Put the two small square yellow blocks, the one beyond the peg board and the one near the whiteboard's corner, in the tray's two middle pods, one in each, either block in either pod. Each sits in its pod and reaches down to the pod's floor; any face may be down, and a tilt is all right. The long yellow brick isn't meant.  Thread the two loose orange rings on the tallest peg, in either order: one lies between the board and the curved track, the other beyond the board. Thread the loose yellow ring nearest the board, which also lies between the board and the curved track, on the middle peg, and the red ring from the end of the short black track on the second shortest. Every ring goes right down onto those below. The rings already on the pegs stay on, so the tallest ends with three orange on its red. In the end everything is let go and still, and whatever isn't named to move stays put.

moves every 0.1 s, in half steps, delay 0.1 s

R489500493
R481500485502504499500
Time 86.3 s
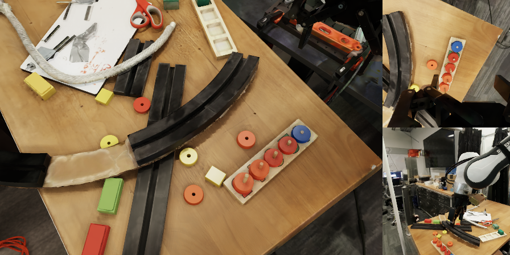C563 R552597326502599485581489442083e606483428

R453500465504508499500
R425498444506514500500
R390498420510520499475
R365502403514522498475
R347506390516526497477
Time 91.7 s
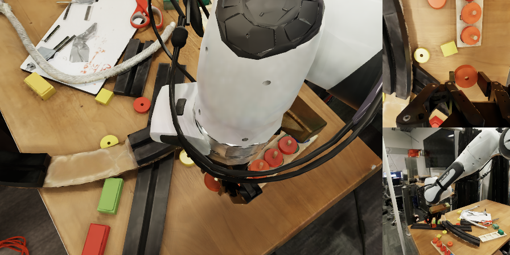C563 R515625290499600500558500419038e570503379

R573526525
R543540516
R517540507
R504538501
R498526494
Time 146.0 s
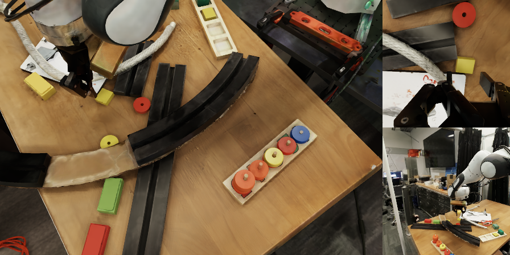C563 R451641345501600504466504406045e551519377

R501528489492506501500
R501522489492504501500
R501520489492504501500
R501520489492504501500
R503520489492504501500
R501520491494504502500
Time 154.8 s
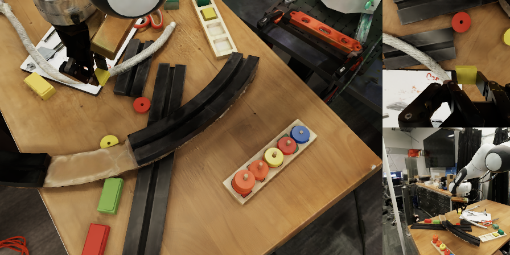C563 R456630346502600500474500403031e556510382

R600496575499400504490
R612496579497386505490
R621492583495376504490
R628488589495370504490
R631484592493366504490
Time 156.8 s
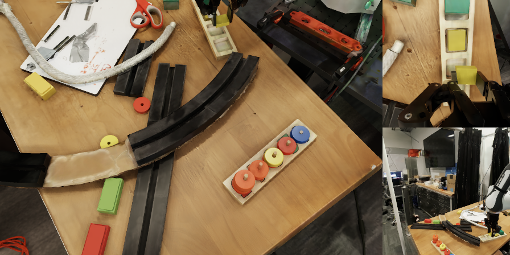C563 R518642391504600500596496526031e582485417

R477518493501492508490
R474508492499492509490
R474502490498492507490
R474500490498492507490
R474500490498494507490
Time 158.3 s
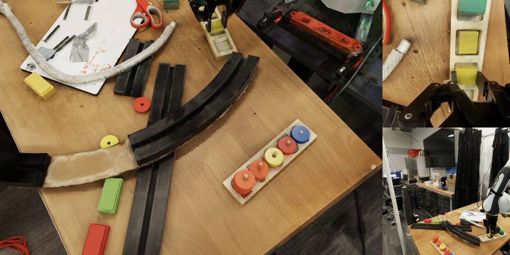C563 R515644390501600500595499530031e577487412

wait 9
R503502501
R500508500500496500490
R500508500
R500508500
R501508502
R501508502
R501508502
R501508502
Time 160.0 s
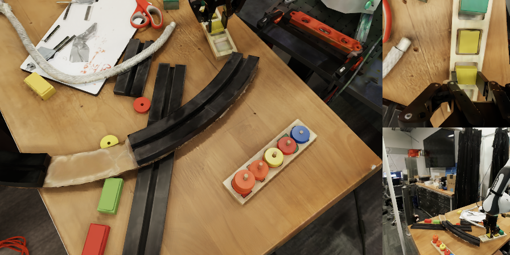C563 R515645390501600500595499532031e577487412

R500506500
hold
hold
hold
hold
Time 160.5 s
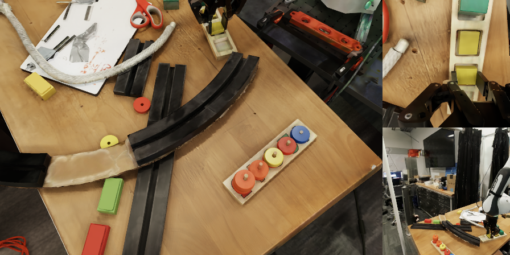C563 R515646390501600501595499532031e576488411

hold
R499498498500500500514
R497496499500500500511
R499496498500500500511
R499496498500500500506
hold
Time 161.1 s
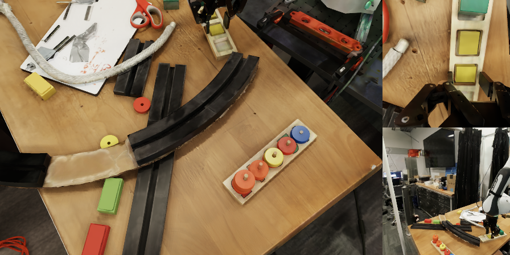C563 R515646390501600501595499532042e577487411

hold
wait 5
R502478499
R503460501
R501422497499506498500
R501388496497510499500
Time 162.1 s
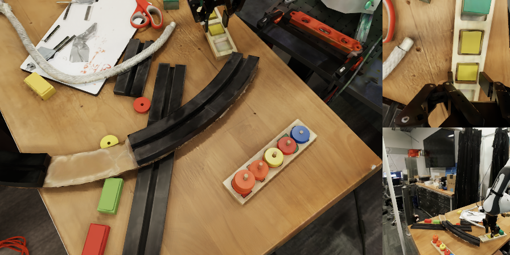C563 R514642390500600502594500533042e580486415

R492382482497526499500
R484388470497540499500
R471426455497560497500
R458462442501574496500
R444492424502590493506
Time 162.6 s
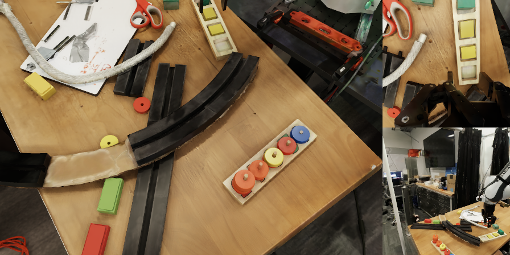C563 R510624384499600499600501508042e589484423

R432508408503604491506
R419520394505616488505
R411526382505624488500
R405530375506628487500
R404530371506630487500
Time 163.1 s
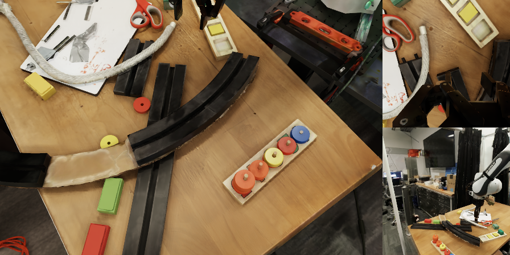C563 R497621366500600498581499441049e581486413

R405532375506628487500
R408532378506624487500
R416532391506614487500
R423532399507604489500
R434558418505586490500
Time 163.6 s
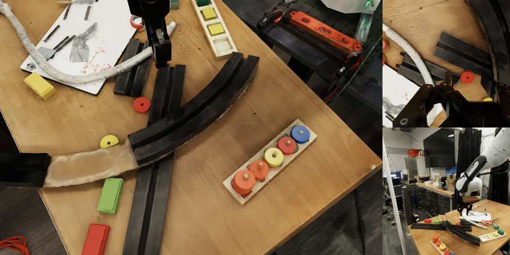C563 R481621346503600498518497402049e569494397

R444584432506572492500
R461608452506552492500
R473622469506536492500
R481612479503520495500
R485598486501512496500
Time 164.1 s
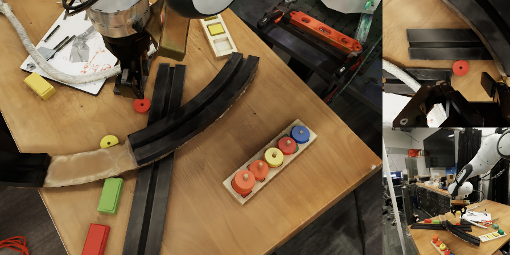C563 R475634338505600499487500401049e561503386

R495576491499508498500
R505560496499506498500
R505544496
R506532494
R506526492
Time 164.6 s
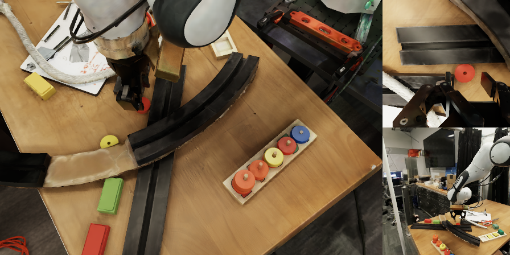C563 R474642338505600501485501401049e558508382

R506524492
R506524492
R506524492
R504524494
R503520497
R500512500
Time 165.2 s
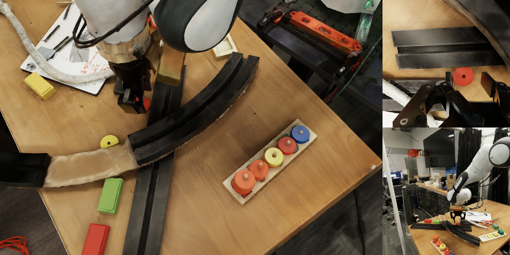C563 R475645337506600500484501401049e557509381

hold
R497496499
R497494499
R497494499
R498494501
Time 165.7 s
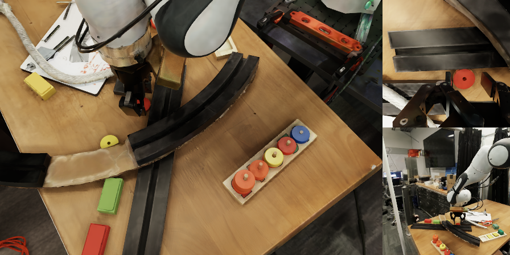C563 R475645337506600499483500401049e557510381

R501496502
hold
hold
R504498501
R504498501
R503498501
R503498501
R503498501
R503496501
R503496501
R503496501
hold
hold
R503500503
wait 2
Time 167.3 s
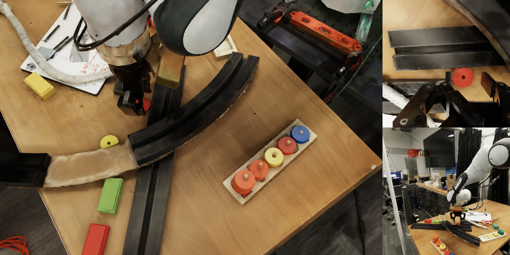C563 R475645337506600499483500401049e557510381

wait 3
R500504500
R498510501
R498512501
R496514501
R496516501499500504500
R496520499501500508500
R496524499501500510500
R496526499502498514500
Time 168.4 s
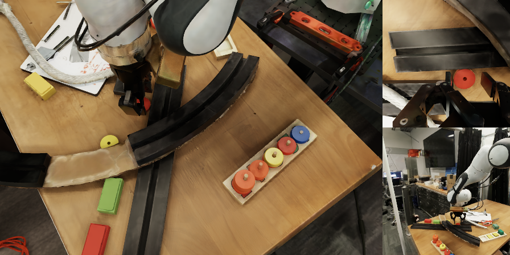C563 R475646337506600499483500401049e557510381

R496524499502500514500
R495520497502500512500
R494516500503500510500
R496514501502500508500
R496514501502500508500
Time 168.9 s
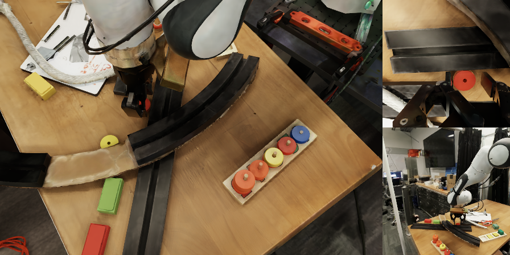C563 R475647337503600499483499401049e557510381

R496514501502500508500
R496512501504500505500
R494510502
R494506502
R492504502
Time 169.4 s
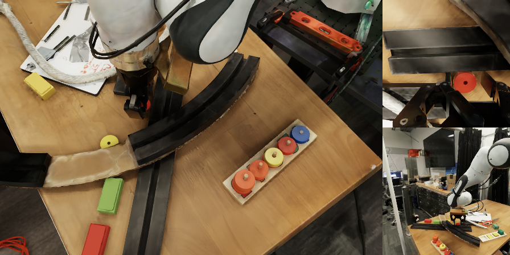C563 R476649337501600500484500401049e558510380

R492500501
R494498500
R493498498
R494498496
R494498496
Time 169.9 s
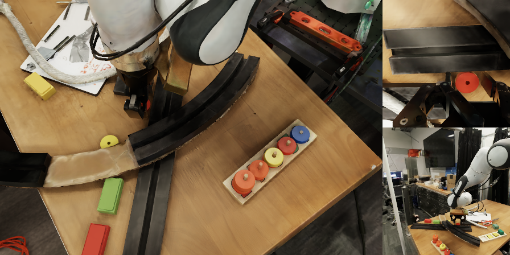C563 R475649338500600500483500401049e558510379

R497498497
hold
hold
hold
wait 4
R500500500500500500460
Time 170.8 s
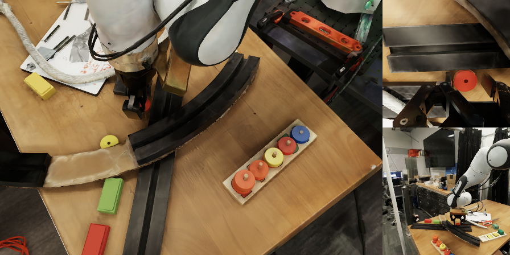C563 R475649337500600500484500401049e558511379

R501500502500500500460
R503500501500500500460
R503500501500500500464
R503500501500500500465
R503500501500500500465
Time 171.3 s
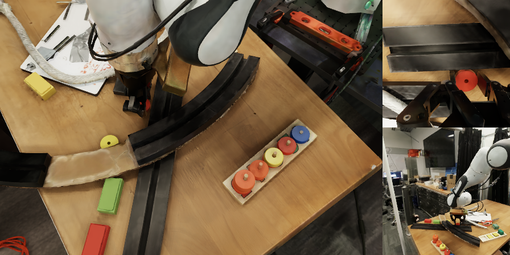C563 R475649337500600500484500401036e558510380

R503482501
R503462501
R504422501
R508384499
R533364491499494498490
R556358486497490497490
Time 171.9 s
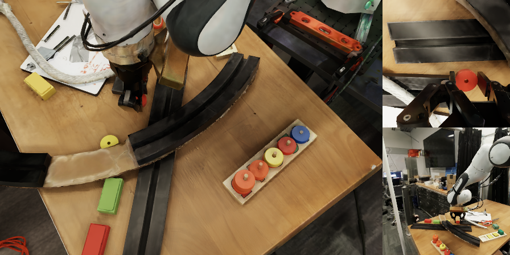C563 R473639337499600501485501401036e561506382

R596394477497480497490
R629432475499472496490
R663468470499462496490
R684486466499456496490
R698492457497450499490
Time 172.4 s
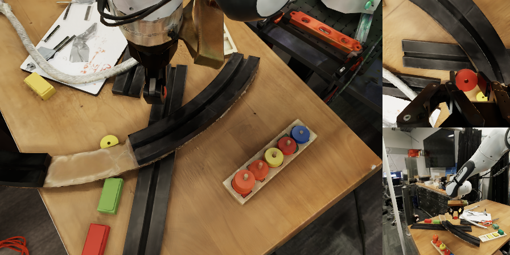C563 R492626329500600502501502400036e572497389

R703490453496444499490
R702486456494444500490
R698484457494442500490
R679484463494446502490
R664486468494450502490
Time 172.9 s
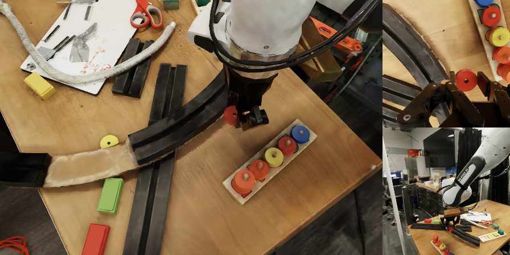C563 R527627318501600503533502406036e582491393

R633500476494458500490
R610514481494464500490
R572540494494474500490
R544560500494482500490
R522566503494488502490
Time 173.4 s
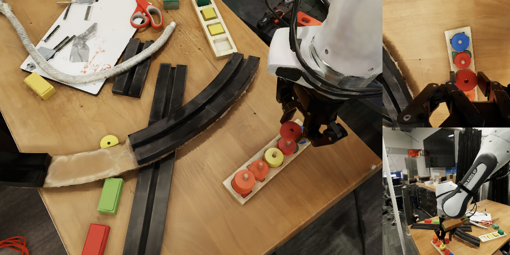C563 R547630313500600502551501414036e587490393

R511564501496492501490
R506552498496494499490
R505540496496494499490
R506524494496496499490
R506512494496496499490
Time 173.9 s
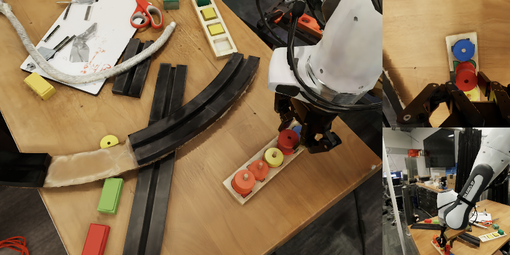C563 R547640314500600502552502415036e586492388

R506504494495496497490
R506500492495496497490
R506500492495496497490
R506500492495498497490
R504500494
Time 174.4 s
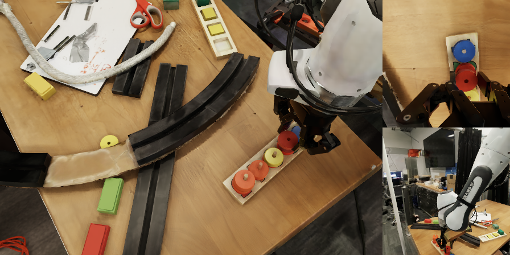C563 R548640314500600501553501415036e586493387

hold
hold
hold
R501502504
R501500504
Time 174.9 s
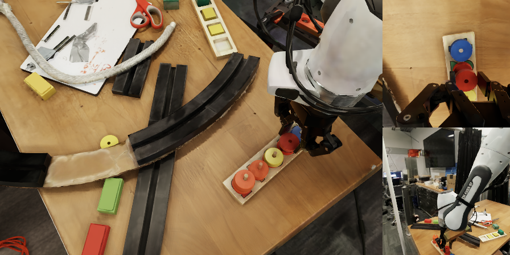C563 R548640313501600500553500415036e585493387

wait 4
R503504501
R503510503
R503510503
R501508502
R500506500
R499504498
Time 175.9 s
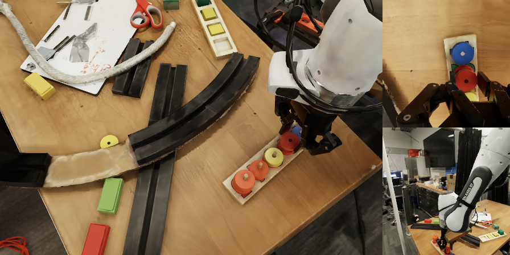C563 R548641314501600500553500415036e585493387

R499504496
R496502495
R496508495
R498512494
R498512494
